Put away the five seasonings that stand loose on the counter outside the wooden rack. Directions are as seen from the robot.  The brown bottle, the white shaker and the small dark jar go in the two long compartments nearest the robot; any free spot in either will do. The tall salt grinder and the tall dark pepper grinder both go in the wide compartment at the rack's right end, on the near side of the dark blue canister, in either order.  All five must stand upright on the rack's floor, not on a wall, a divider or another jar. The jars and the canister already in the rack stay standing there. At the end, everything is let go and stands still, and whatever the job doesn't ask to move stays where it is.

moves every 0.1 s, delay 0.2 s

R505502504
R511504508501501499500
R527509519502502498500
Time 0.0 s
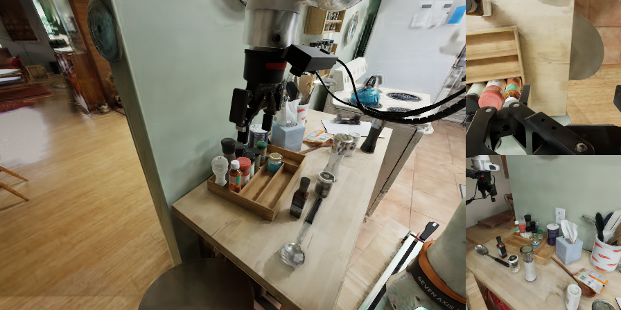C534 R514554345493599492438489423088e622479288

R542513530503504498500
R559517541503506498500
R571520548503507499500
R577521551504509499500
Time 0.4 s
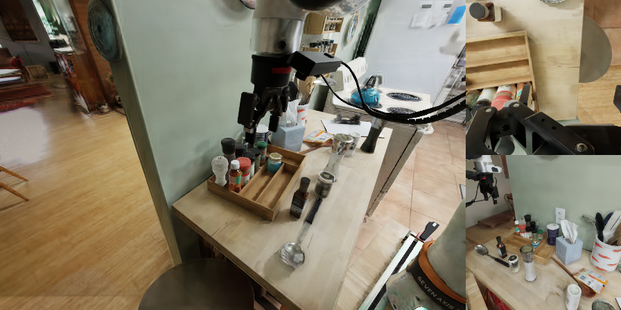C534 R523558351496600492434492425088e623479287

R578523551504510500500
R578523550504511500500
R577524549504511499500
R576524549504511499500
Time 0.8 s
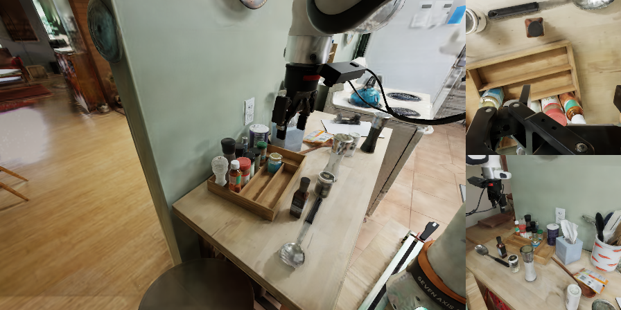C534 R548566370498600494424494435088e627480284

R575524550504511499500
R574524550504510499500
R574524551504510499500
R572524551504509498500
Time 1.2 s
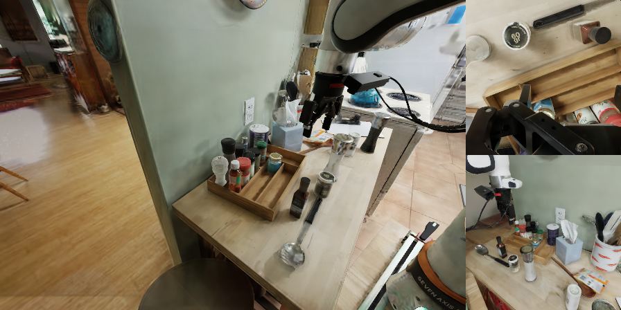C534 R572573385499600497416497446088e627480284

R570525551503508498500
R560522546502506498500
R551519541502504498500
R536512532
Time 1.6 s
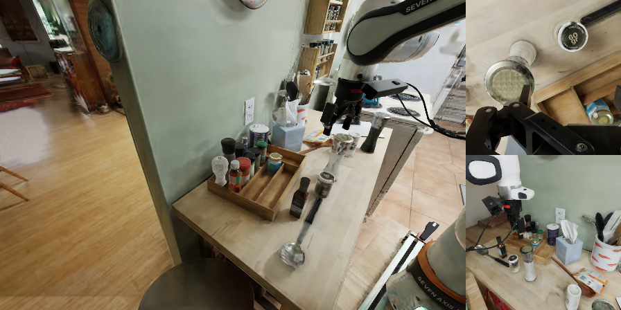C534 R590579397499600499411499454088e625479288

R525506526501501499500
R514501519
R508498514
R505497511
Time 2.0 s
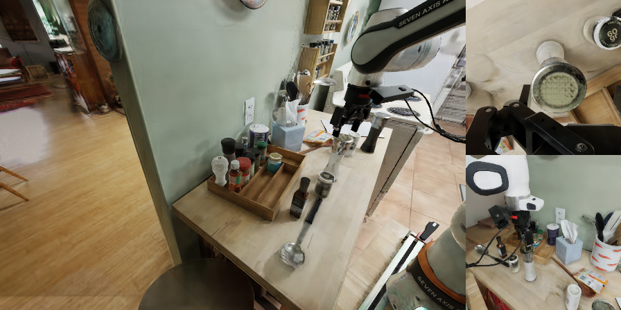C534 R599583404500600499410499457088e623478293

R504497509
R504497508
R504498507
R503499505
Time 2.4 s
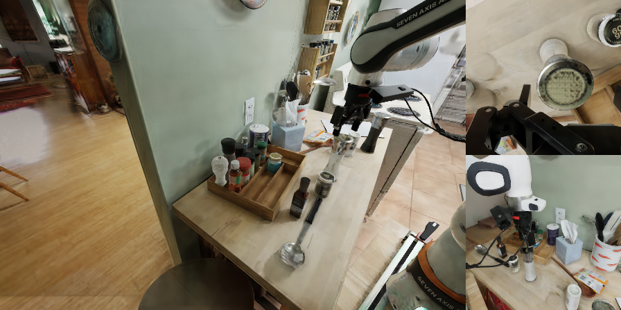C534 R600583405500600499410499457088e623478294

R502500503
hold
hold
hold
